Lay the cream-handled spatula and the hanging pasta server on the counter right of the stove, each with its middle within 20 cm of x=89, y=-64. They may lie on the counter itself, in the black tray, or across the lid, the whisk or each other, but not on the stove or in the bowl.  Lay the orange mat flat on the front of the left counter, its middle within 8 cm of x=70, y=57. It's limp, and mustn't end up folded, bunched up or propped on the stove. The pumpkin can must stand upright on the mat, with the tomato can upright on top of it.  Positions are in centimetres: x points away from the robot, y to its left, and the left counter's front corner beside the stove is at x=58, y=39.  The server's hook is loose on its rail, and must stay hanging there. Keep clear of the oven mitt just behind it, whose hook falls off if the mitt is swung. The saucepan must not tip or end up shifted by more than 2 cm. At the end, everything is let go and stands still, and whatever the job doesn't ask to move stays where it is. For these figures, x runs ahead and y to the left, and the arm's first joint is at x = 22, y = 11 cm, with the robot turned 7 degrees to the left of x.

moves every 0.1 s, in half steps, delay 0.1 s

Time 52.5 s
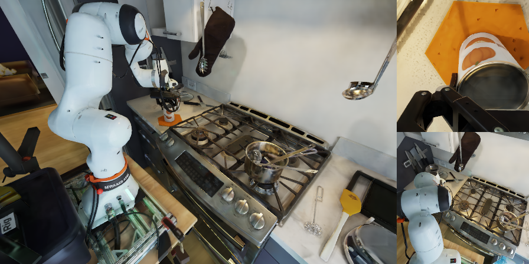C536 R444637503502599512402500518077e430504400

R504498506501500498512
R504498506501498498512
R503500503500498500506
R503474499
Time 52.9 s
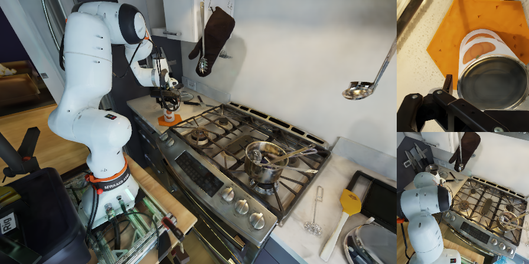C536 R444635504502599513402500518089e430504400

R501446498
R498414510500504500500
R494392521503508499500
R494406566510522497500
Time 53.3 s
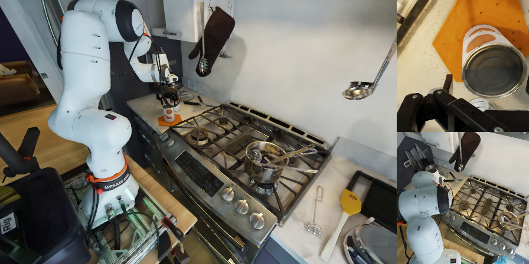C536 R446625506503599513402501518089e429502397

R494430607514536497500
R495460643517548494500
R499482665518552492500
R508522664516548491500
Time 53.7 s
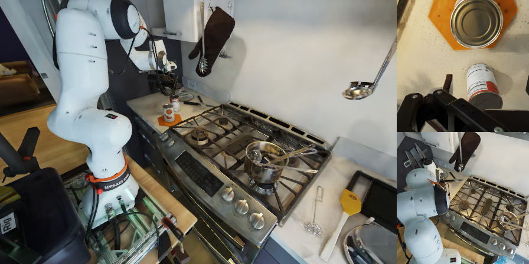C536 R445611521507597521407499536089e427503398

R516556656514542490500
R522578617507528492500
R524586584503518493500
R518568554501510492500
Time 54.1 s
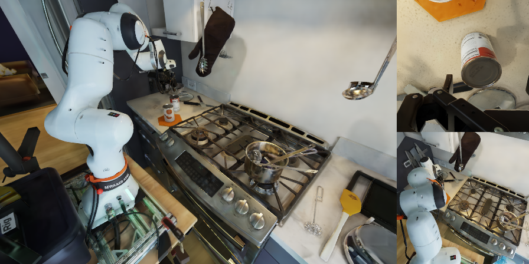C536 R445616537512596525414498550089e426511409

R514544535501506492500
R507526526503504493500
R502516518502504494500
R501514513502504494500
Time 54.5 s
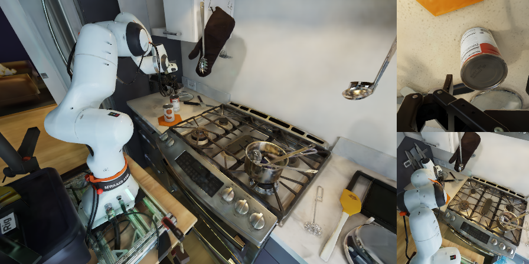C536 R447620540513596525414498552089e426516413

R502518511500504494500
R500520511
R501516509
R502510507
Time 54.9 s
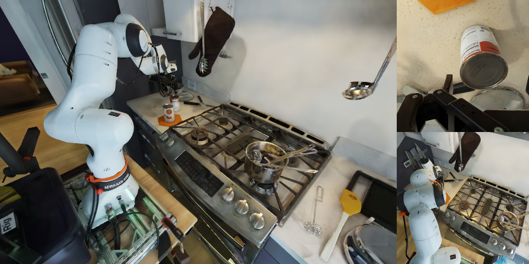C536 R447621541515596524415500553089e426517414

R503502503
R504496501
R502494501
R499496497
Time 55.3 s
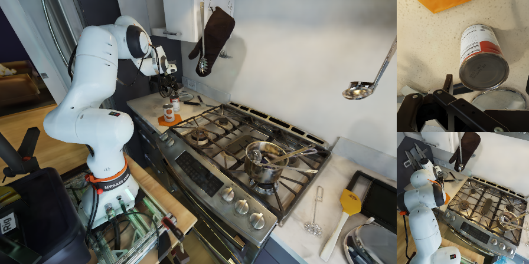C536 R447622542516596524415501553089e425519415

hold
R497500497
R497500497
R497500497
R497500497
R497500497
R503524503
R507548509
R511566515
R515578523
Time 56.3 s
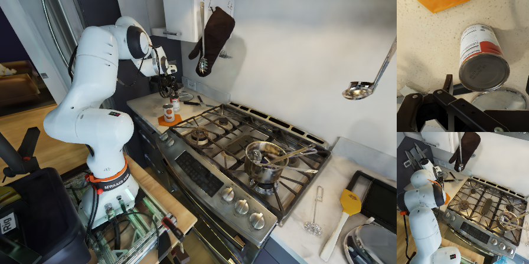C536 R447624542516596524415501553089e425520416

R520574527
R520566531
R519550529
R514538525
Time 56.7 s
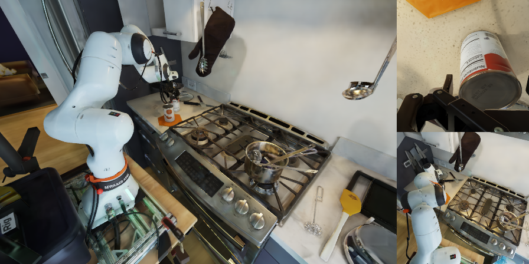C536 R448635543516596524415501553089e426525419

R511522521
R509510516
R510504514
R508502512
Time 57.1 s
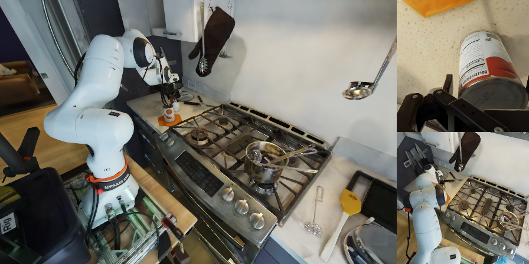C536 R449638544516596524415500553089e427528421

R508502512
R509504510
R507504509500500500460
R506506507500498500460
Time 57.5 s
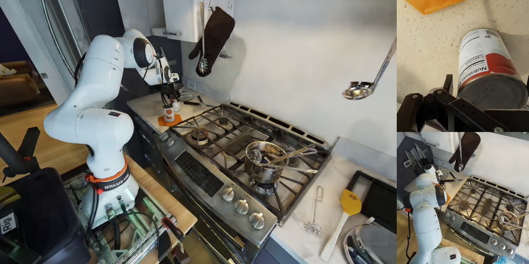C536 R450638545516596525415500553087e427529421

R503504503500498500460
R502502501500498500460
R500466496500498500460
R497430490500498500460
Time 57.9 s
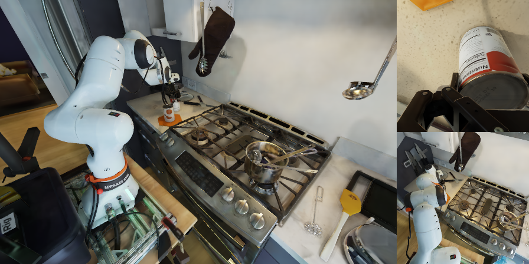C536 R450638546516595525415500553076e427530421

R497392475500500500460
R494354459
R488332436
R484324413
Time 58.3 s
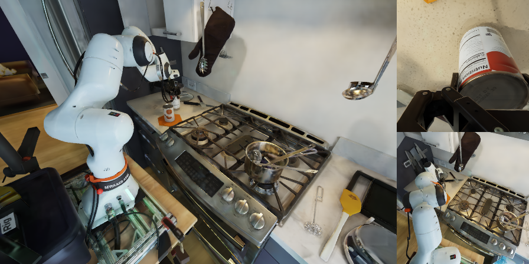C536 R451626546517595526415500553076e427524417

R480340400
R477358397
R477392410
R478418423
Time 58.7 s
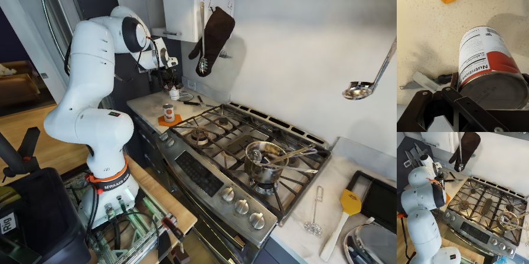C536 R451607538518595526416501554076e425511409

R479448443
R480466456
R481476467
R482478474
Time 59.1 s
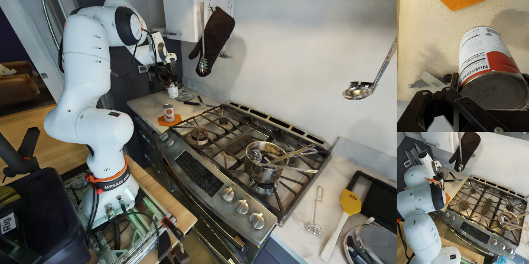C536 R450603533518595525416502554076e425506404

R483474477
R483472478
R484472481
R489478485
